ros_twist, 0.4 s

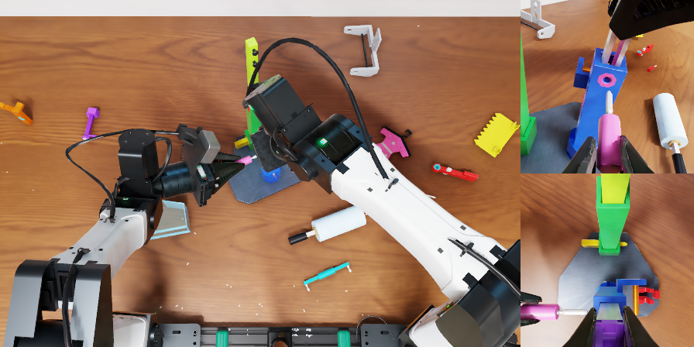R 344 16 210, 47 22 -85, 44 -90 1, 14. L 312 82 158, 36 -89 -27, -86 -43 27, 13. Camera 29 36 909, 33 0 -94, 0 -100 0

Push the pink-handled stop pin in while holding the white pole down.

right_twist: {linear: {x: 0.000, y: -0.001, z: -0.001}, angular: {x: 0.00, y: -0.01, z: 0.00}}
right_gripper: {position: 0.000}
left_twist: {linear: {x: -0.001, y: 0.001, z: -0.001}, angular: {x: 0.00, y: 0.00, z: 0.00}}
left_gripper: {position: 0.000}
